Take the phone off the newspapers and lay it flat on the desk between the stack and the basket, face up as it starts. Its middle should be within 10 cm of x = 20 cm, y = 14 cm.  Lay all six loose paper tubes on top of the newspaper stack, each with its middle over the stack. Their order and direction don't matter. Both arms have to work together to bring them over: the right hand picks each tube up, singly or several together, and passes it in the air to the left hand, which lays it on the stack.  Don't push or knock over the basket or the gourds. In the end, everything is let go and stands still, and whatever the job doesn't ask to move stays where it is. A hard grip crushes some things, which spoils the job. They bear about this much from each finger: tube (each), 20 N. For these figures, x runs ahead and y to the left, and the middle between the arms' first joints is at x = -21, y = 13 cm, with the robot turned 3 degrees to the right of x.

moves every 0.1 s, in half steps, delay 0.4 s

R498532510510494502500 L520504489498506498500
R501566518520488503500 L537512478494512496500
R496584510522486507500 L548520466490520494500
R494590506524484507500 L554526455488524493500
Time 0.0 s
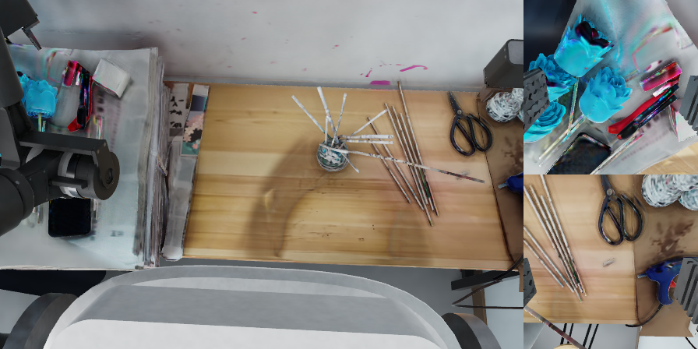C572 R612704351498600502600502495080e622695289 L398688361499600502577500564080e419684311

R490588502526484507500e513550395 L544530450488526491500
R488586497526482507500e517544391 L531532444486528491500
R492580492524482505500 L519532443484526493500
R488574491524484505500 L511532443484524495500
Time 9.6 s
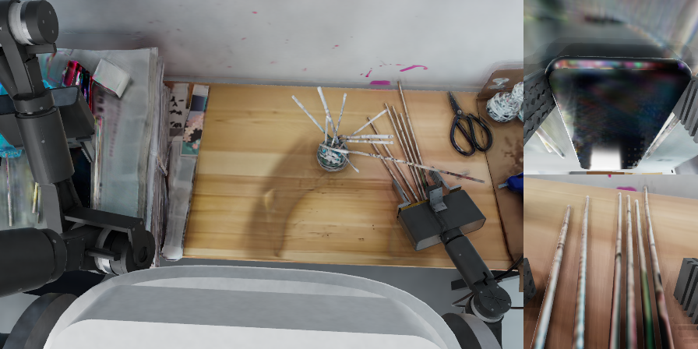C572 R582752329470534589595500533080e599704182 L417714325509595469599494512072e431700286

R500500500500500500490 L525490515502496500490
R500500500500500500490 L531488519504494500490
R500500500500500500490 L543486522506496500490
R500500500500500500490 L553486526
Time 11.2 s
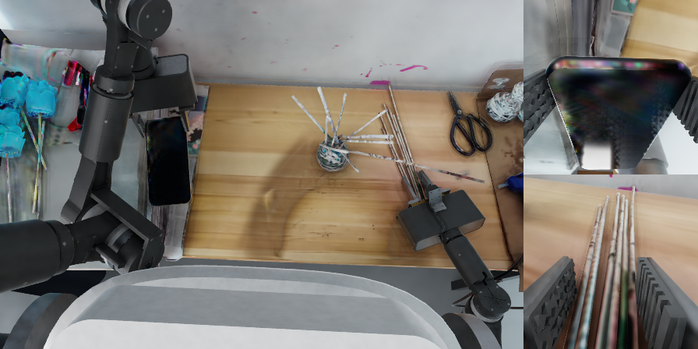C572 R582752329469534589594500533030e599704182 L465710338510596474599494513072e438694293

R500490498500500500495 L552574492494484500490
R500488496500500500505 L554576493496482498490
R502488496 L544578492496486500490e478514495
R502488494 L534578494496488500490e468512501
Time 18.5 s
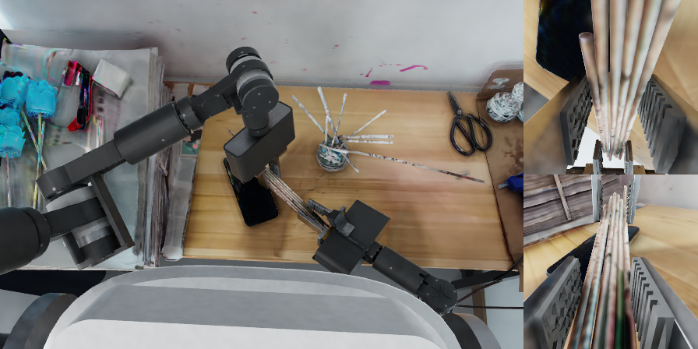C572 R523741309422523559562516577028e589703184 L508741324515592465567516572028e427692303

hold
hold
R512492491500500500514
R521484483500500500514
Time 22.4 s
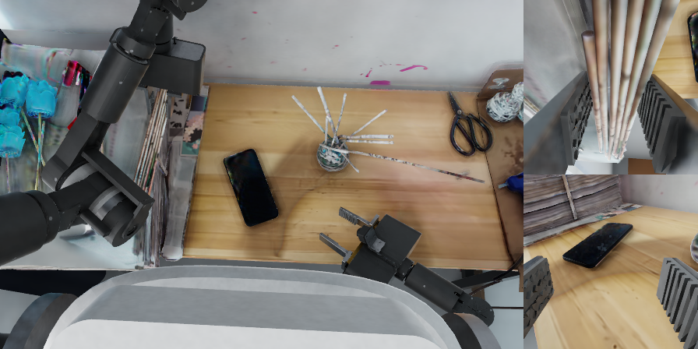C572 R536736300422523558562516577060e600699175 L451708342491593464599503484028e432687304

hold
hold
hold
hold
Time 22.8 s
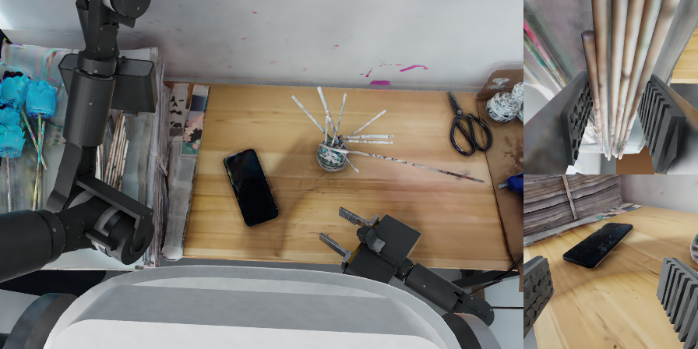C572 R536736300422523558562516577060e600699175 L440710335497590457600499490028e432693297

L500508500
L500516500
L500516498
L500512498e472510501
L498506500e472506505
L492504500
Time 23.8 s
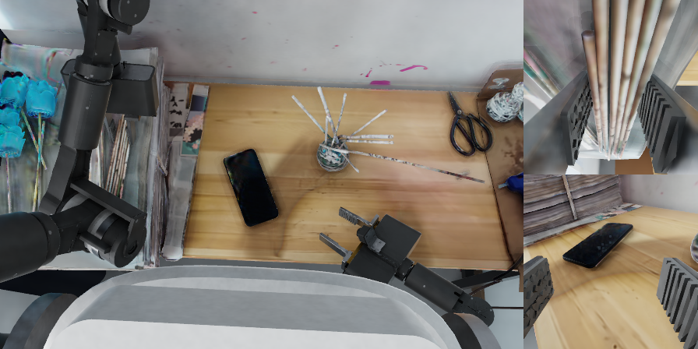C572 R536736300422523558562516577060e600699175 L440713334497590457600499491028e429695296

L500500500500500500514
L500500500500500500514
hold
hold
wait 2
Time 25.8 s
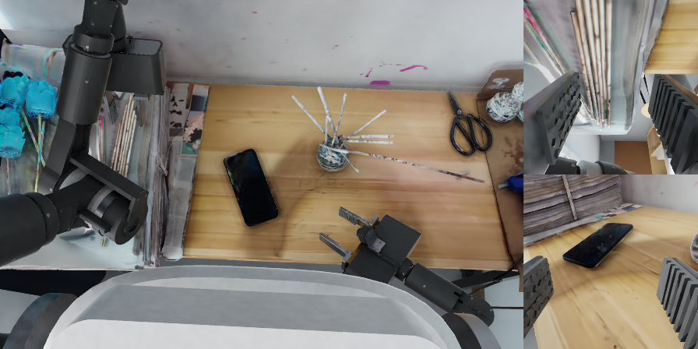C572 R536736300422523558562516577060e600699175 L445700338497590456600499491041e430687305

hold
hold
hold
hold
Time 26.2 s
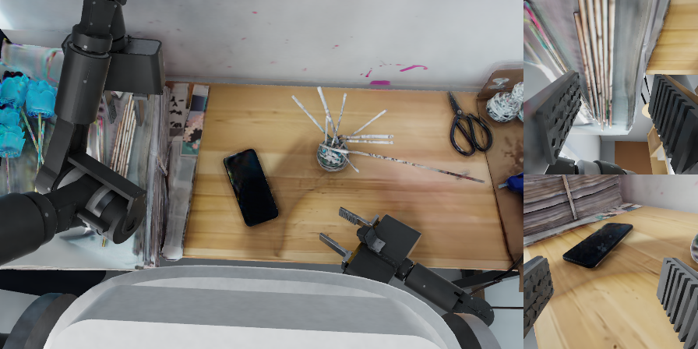C572 R536736300422523558562516577060e600699175 L445700338497590456600499491041e429687305

hold
hold
hold
hold
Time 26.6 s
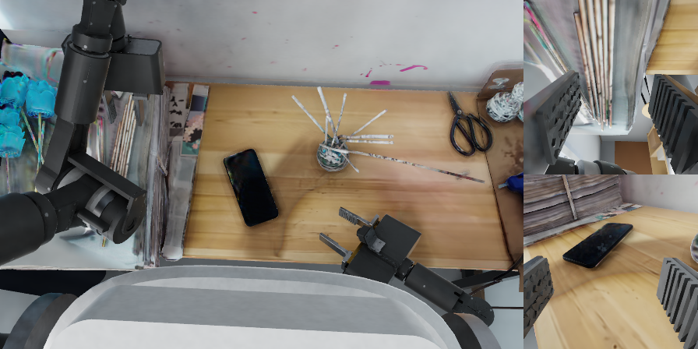C572 R536736300422523558562516577060e600699175 L445700338497590456600499491041e429687305

hold
hold
hold
hold
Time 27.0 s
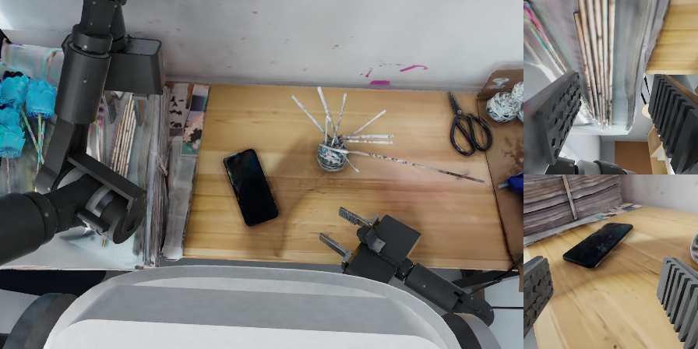C572 R536736300422523558562516577060e600699175 L445700338497590456600499491041e429687305

done
